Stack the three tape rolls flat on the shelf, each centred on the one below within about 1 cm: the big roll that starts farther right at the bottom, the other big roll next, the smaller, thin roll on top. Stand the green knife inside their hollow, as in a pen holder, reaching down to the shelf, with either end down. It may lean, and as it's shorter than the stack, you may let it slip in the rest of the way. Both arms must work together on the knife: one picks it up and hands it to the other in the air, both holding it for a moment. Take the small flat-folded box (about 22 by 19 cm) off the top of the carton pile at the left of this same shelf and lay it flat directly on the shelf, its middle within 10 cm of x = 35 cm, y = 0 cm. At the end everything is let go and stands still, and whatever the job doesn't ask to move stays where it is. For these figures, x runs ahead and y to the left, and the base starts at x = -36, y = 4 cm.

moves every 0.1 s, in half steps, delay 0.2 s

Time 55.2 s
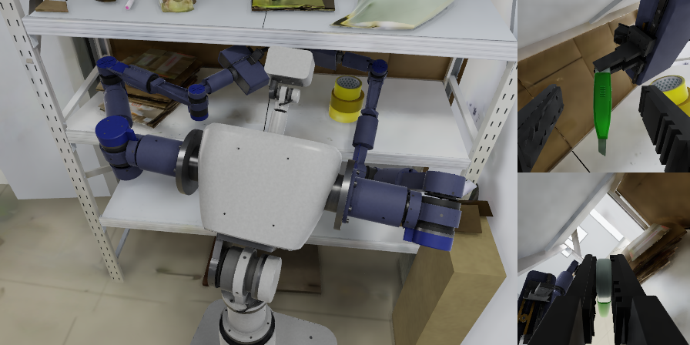C543 R529669587408493539523571567007e581730493 L509667569575498566561542433043e380679564

R733538492559552422493e635548469
R692526478546544428493e617534466
R620514480527528453493e577520473
R546506492509510482493e532508488
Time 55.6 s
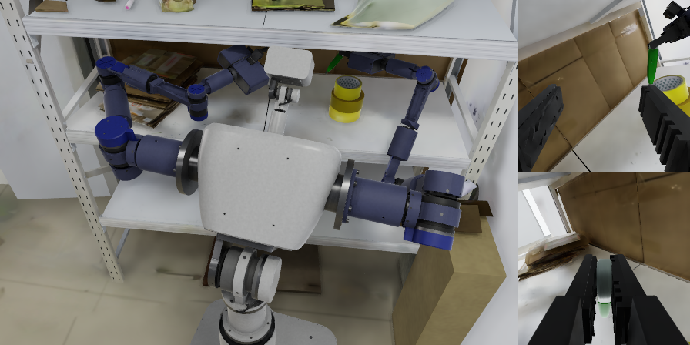C543 R573677588430511570571516569007e603738490 L509667569575498566561542433043e380679564

R510502499
hold
hold
hold
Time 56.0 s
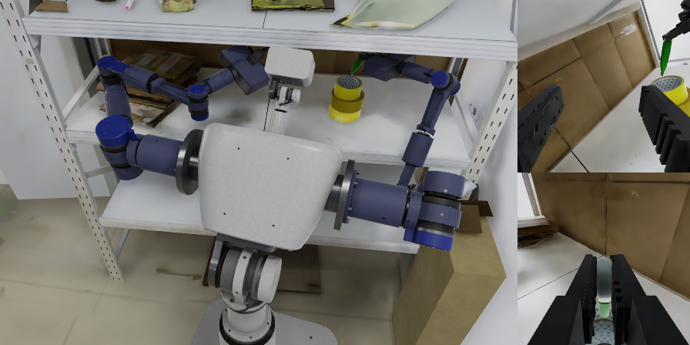C543 R585678586438515577578500562007e613740486 L510667569575498566561542433043e381679564

R495512504497500497493
R494524506494500494493
R494526506492500494493
R494526508492500494493
R494526508494500494493
R494524508494500494493
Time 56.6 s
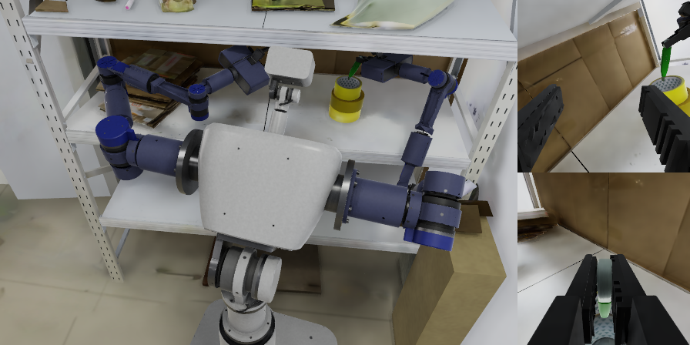C543 R583682587438520576578500563007e613740486 L510667569575498566561542433043e381679564

R494524508492500494493
R494526508492500494493
R494526506494500494493
R494526506492500494493
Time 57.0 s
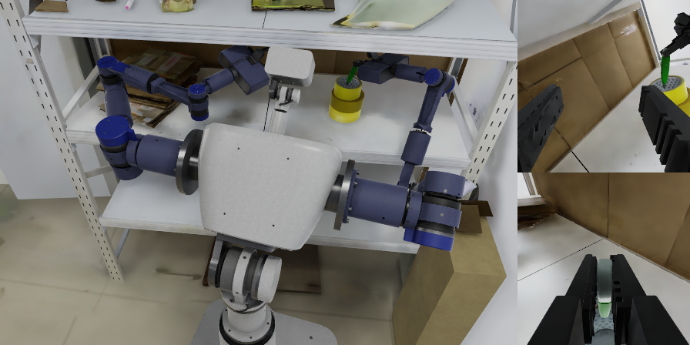C543 R581687588439526575578500563007e613739487 L510667569575498566561542433043e381679564

R494526508492500494493
R494524508494500494493
R494524506494500494493
R494526508492500494493
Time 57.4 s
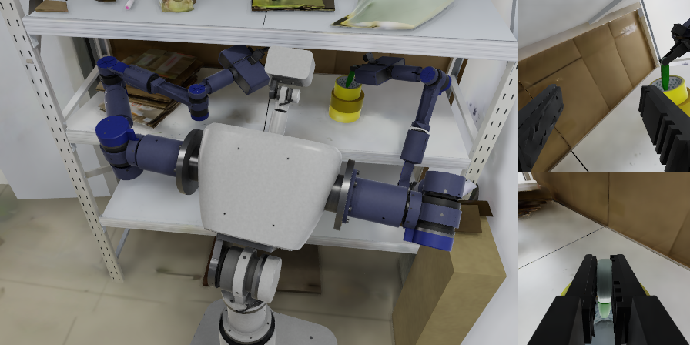C543 R580692590441533573578500563007e614739487 L510667569575498566561542433043e381679564

R494524508492500494493
R494524506492500494493
R494526506492500494493
R494526508494500494493
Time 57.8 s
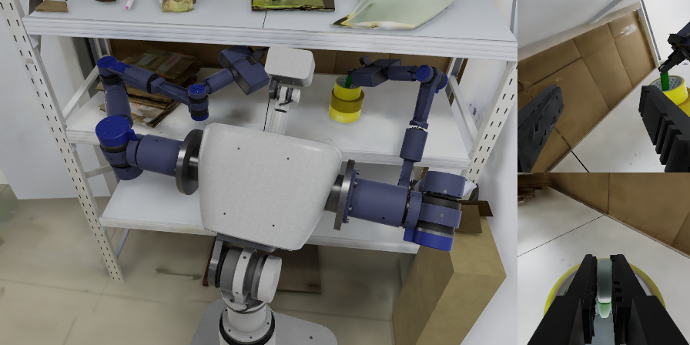C543 R579698591442540571578500563007e614738488 L510667569575498566561542433043e381679564

R494526508494500494493
R494526508492500494493
R494524506492500494493
R494524506494500494493
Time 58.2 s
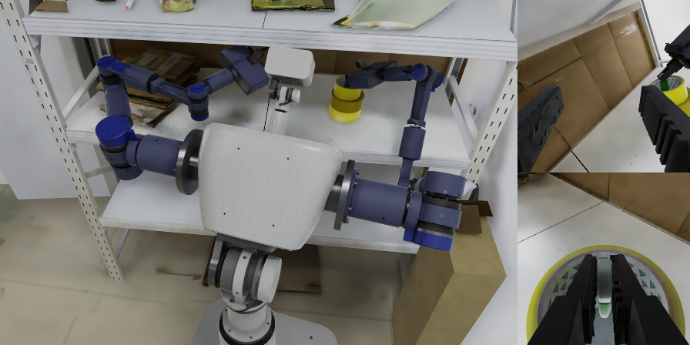C543 R578703593444546569578500563007e614737488 L510667569575498566561542433043e381679564

R494526508492500494493
R494524508492500496493
R497512503497500497514
R498504501499500498514
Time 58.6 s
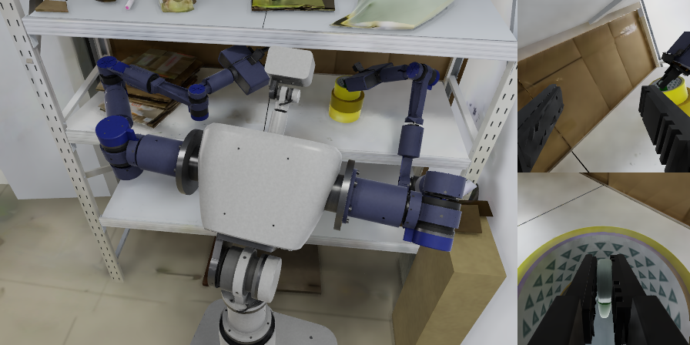C543 R577708595447552566578500563007e615735489 L510667569575498566561542433043e381679564

R500500500500500500509
hold
hold
hold
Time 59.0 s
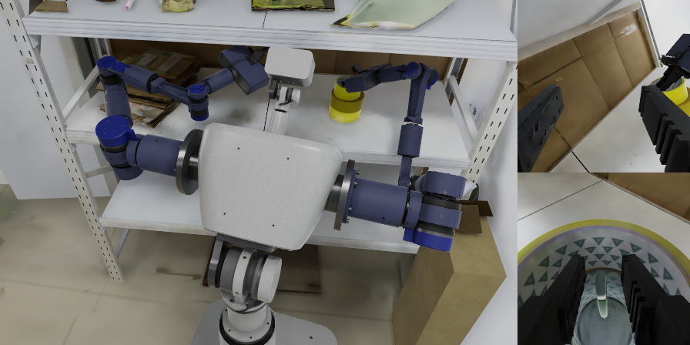C543 R577710595447554566578500563020e615735489 L510667569575498566561542433043e381679564

R512478486506500506513
R525454469514500512513
R528446463517500513519
R532446462517500513514
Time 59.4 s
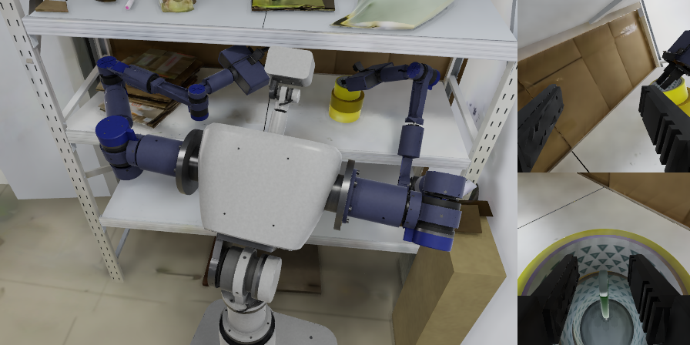C543 R578706593445549567578500563030e615736489 L510667569575498566561542433043e381679564

R532446462517500513519
R532446464515500514513
R518470479509500508505
R504494494
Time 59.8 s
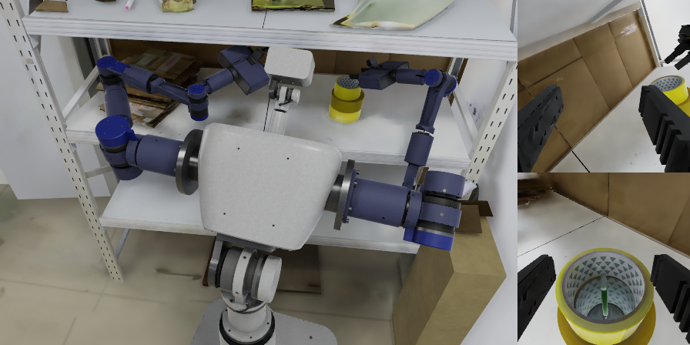C543 R584694585441535573578500563057e617740486 L510667569575498566561542433043e380679564

hold
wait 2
L496508520501494504500e503500501
L489532575501478516500e509498503
L470564640503458535500e521494506
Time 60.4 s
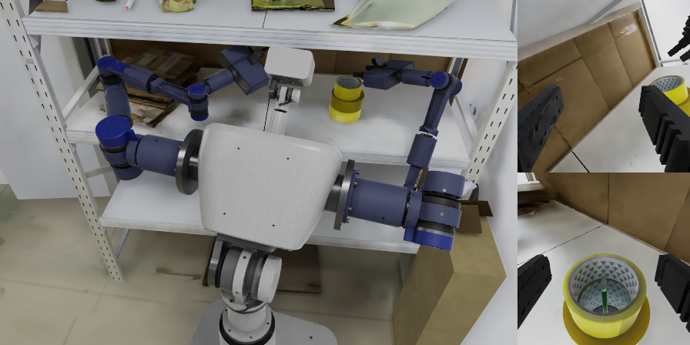C543 R586691583440532574577500563059e617741485 L510667569575498567561543433043e381679564

L440590684502442550500e528490508
L405604704500432563500e534488508
L369606697496426573500e539486508
L339596670489426577500e540486508
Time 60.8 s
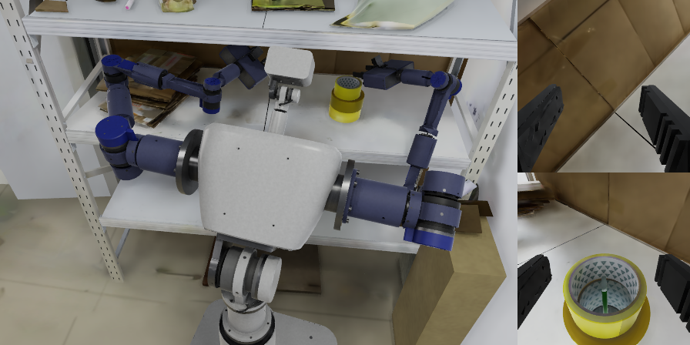C543 R586691583440532573577500563059e617741485 L500683602545515588564563456043e385678565

L327578632484430575500e540488506
L328554592480434568500e535488505
L352534555479444557500e533490504
L389518528482458542500e524492503
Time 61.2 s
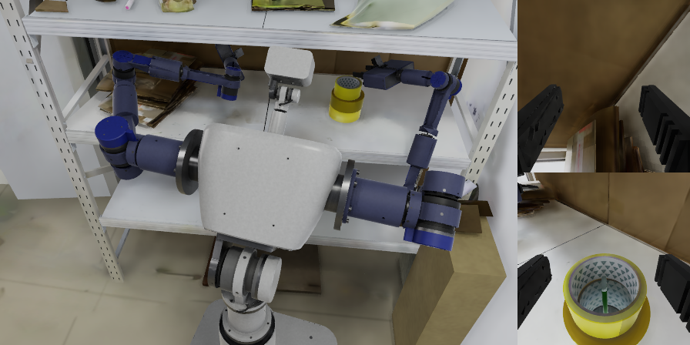C543 R586691583440532573577500563059e617741485 L465702635480531593536590477043e392675567

L434508511487476525500e513494502
L476500504495492510500e504498501
L496500501
hold
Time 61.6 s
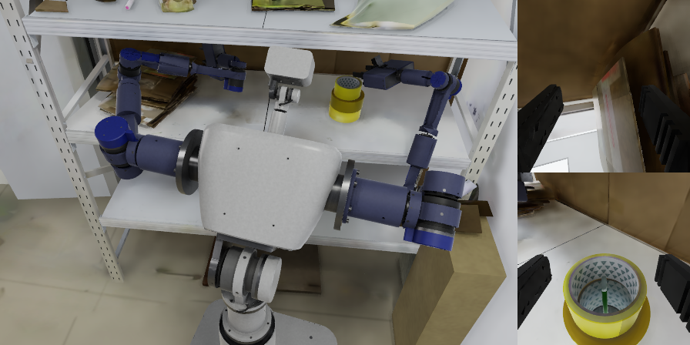C543 R586691583440532573577500563059e617741485 L445705641450532580518595474043e397673567

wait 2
L491510505508498504500e504508501
L478530516526496517500e511524503
L475544519538498526500e518536505
L483540512528502522500e514532504
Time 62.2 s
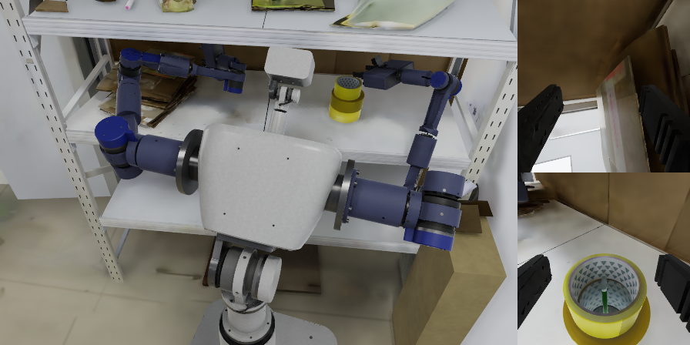C543 R586691583440532573577500563059e617741485 L443706642447525581515597480043e397674567

L495520504512502511500e507514502
L500506500
hold
hold
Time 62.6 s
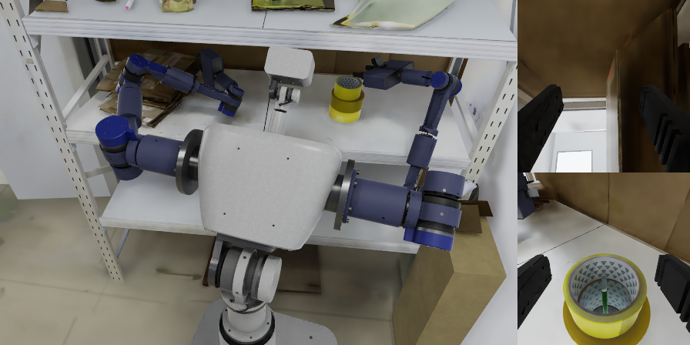C543 R586691583440532573577500563059e617741485 L440713644446506584503600495043e400679568

hold
L491500505
L482498508
L476498510
L476500510
L476500510
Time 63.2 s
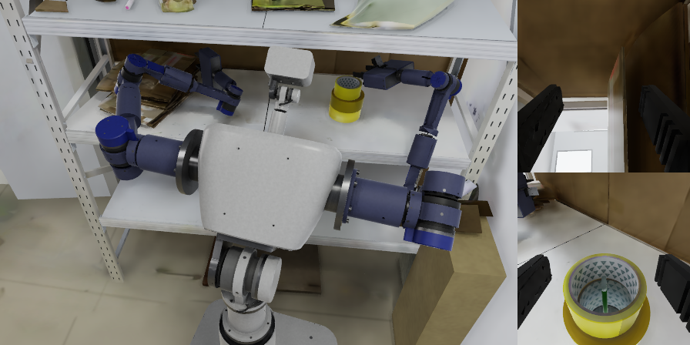C543 R586691583440532574577500563059e617741485 L438712645445505584503600496043e398679568

L476498510
L478494509
L478492509
L487496506500500500460
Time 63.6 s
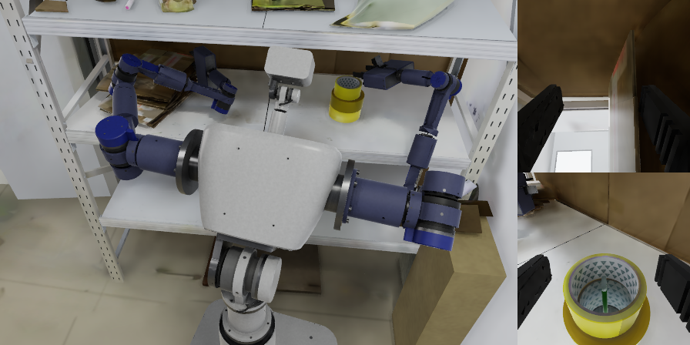C543 R586691583440532574577500563059e617741485 L433712647445505584503600496043e394678567

L497500503500500500460
L500502500500500500469
L500502500500500500486
hold
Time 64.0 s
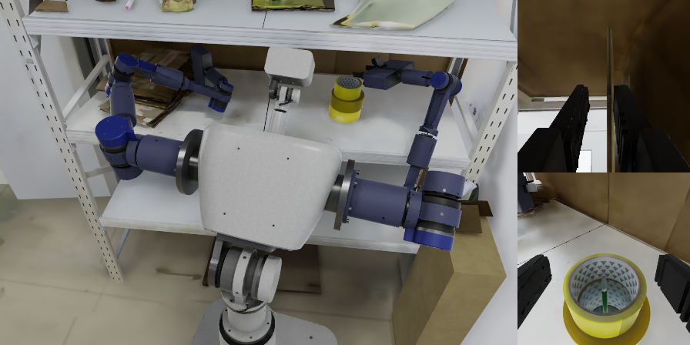C543 R586691583440532574577500563059e617741485 L431711648445505584503600496009e392678567

hold
hold
L504476492503500501497
L507450483505502503497
L509438482505502503497
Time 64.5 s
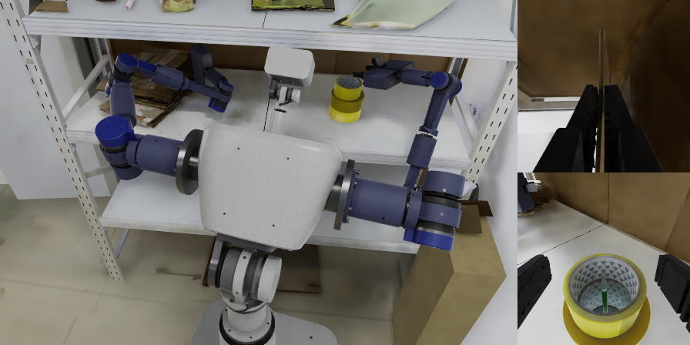C543 R586691583440532574577500563059e617741485 L431710648445505584503600496003e391677567

L509438482505502503497
L505464490
L501492497
hold
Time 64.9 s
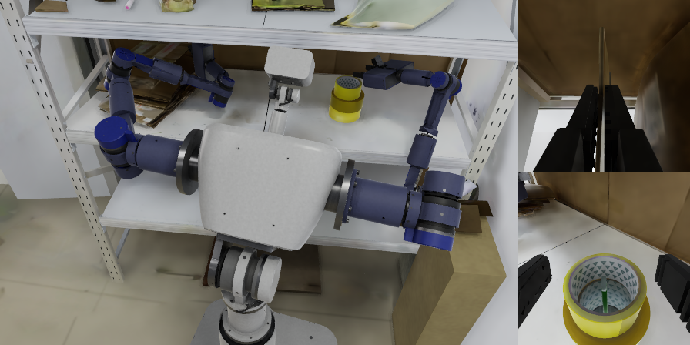C543 R586691583440532574577500563059e617741485 L433699644447501585501600500003e391673567

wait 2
L560512483498516501497e522504503
L709538423496556499497e575514511
L854568326490598495497e634528511
L735548370492566496497e594522505
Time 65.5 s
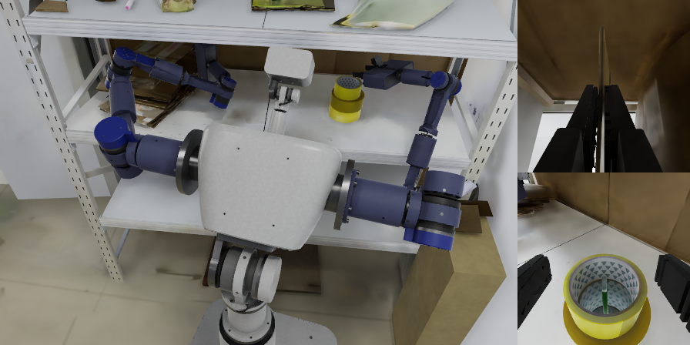C543 R585691583440532573577500563059e617741485 L444700640456501590501600499003e395673567

L720548320489568493497e600526497
L655532363492550494497e572518495
L658536320489558493497e581524490
L635526321489554493497e574522488
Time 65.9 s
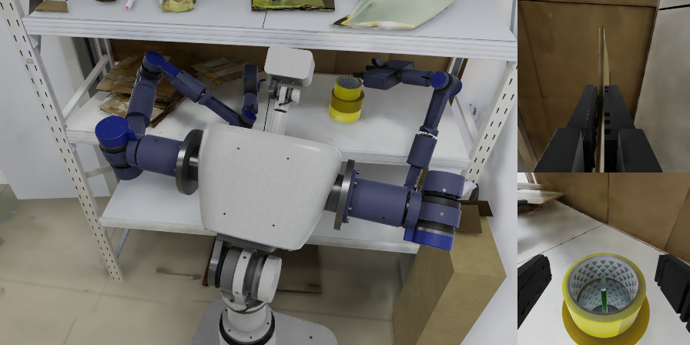C543 R586691583440532574577500563059e617741485 L498710607509508599503600491003e415677568

L572516399492532496497e542512493
L511504482497506499497
hold
hold
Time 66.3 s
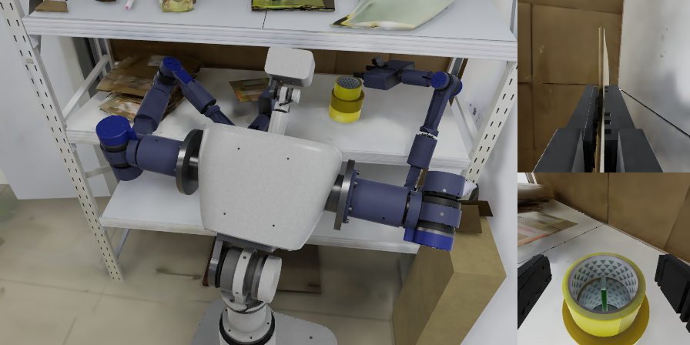C543 R586691583440532574578500563059e617741484 L519715581537513592503599484003e427681566

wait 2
L500512500491500497497
L502524499480500496497
L500528500475500495497
L500528500475500494497
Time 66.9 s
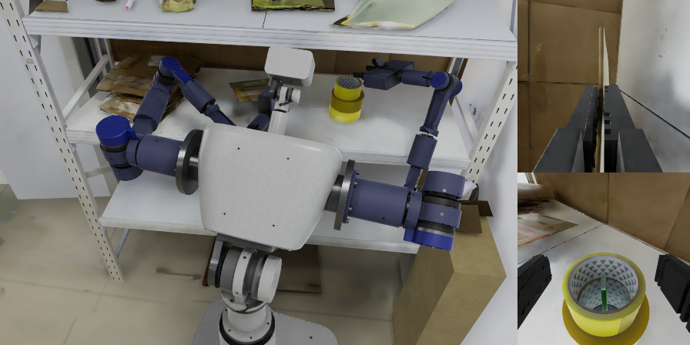C543 R586691583440532574578500563059e617741484 L519716581537517591505598480003e426681566

L500524500479500494514
L500520500482500497514
L501518502484500497527
L503516501484500497519
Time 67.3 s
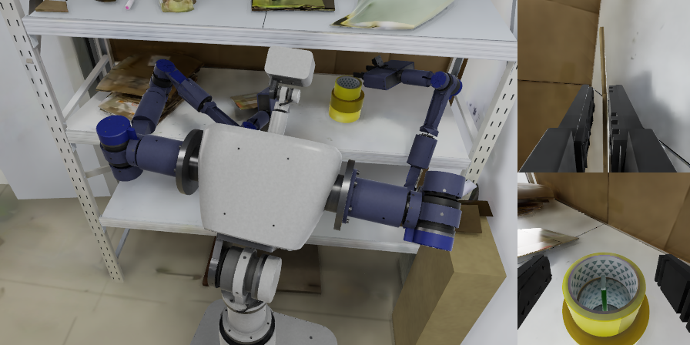C543 R586691583440532574578500563059e617741484 L519721581538530587508593464012e422684567

L503516501484500497527
L503514501486500496519
L501514502486498496527
L503516501484500497519
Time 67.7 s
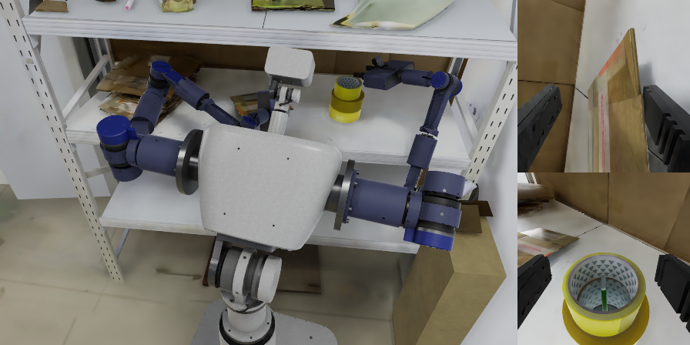C543 R586691583440532574578500563059e617741484 L519725581539539583510588454049e419685568

L504512492489500497517
L503510484491500499510
L505506477
L505502475
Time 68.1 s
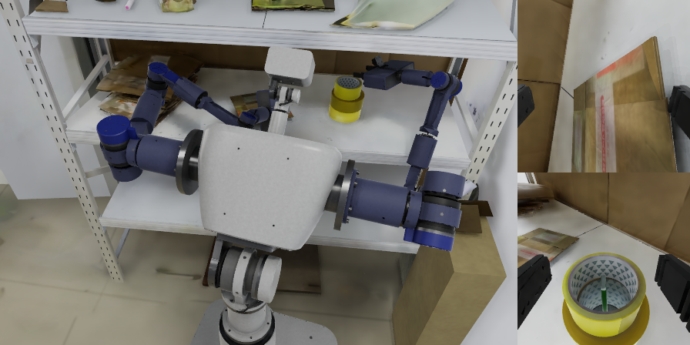C543 R586691583440532574578500563059e617741485 L520727581540546580512583446079e417686568

L508478466
L510456459
L512430458
L510416461
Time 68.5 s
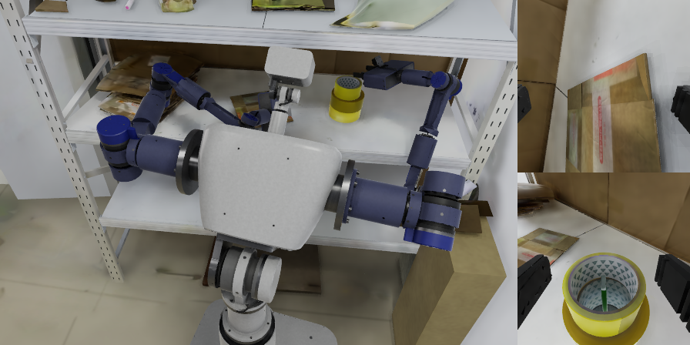C543 R586691583440532574578500563059e617741485 L521724573540547579512582444081e422684567

L507448477
L502486493
hold
hold
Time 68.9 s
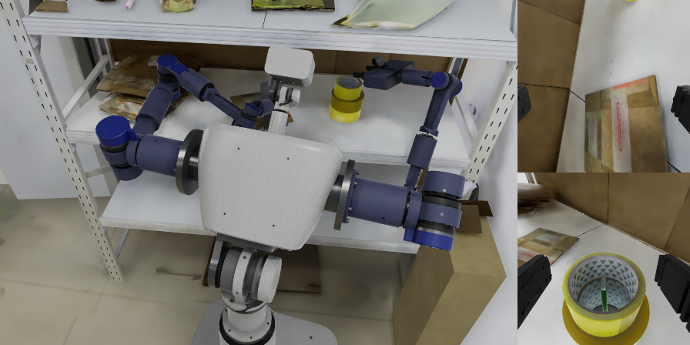C543 R586691583440532574578500563059e617741485 L523712568540547579513582445081e427679566

hold
hold
hold
hold
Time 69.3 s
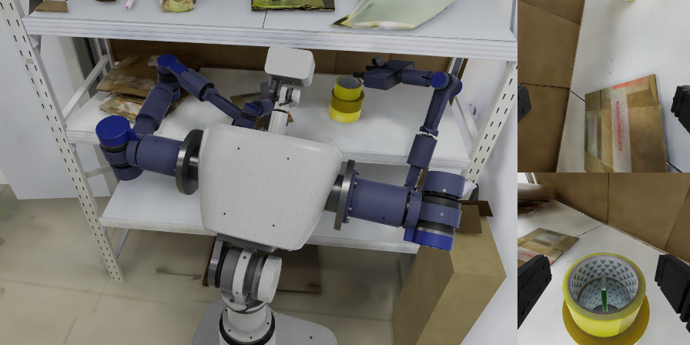C543 R586691583440532574578500563059e617741485 L523712568540547579512582445081e427679566

hold
hold
hold
hold
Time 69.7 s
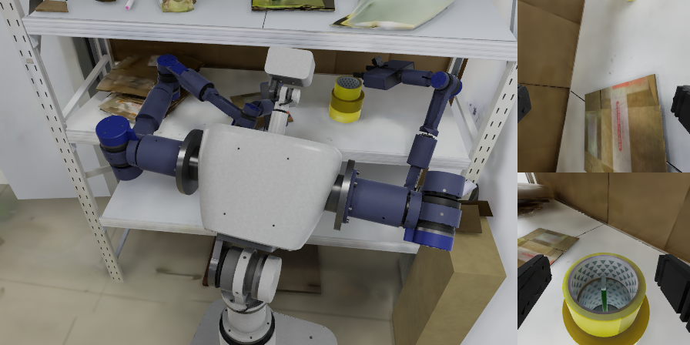C543 R586691583440532574578500563059e617741485 L523712568540547579512582445081e427679566

hold
hold
hold
hold
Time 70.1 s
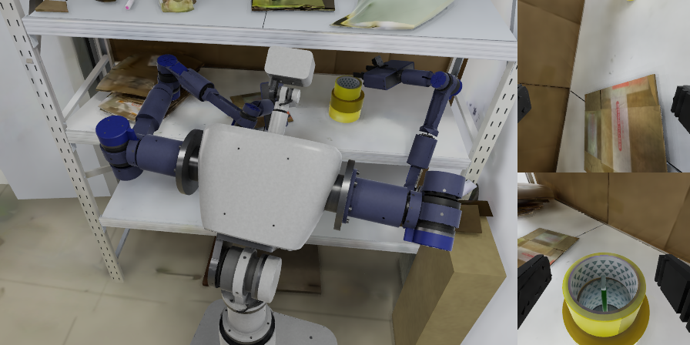C543 R586691583440532574578500563059e617741485 L523712568540547579512582445081e427679566

done
